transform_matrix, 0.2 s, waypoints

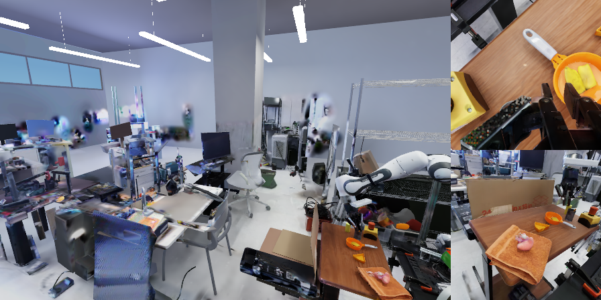R 563 -80 103, -38 25 -89, 64 76 -5, 20. Camera 747 1379 888, 46 -86 -22, -88 -47 0
matrix: -0.668 0.643 -0.375 0.563 0.593 0.764 0.253 -0.080 0.449 -0.054 -0.892 0.103; gripper: 0.020

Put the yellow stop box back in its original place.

matrix: -0.676 0.672 -0.301 0.532 0.630 0.740 0.236 -0.115 0.382 -0.030 -0.924 0.124
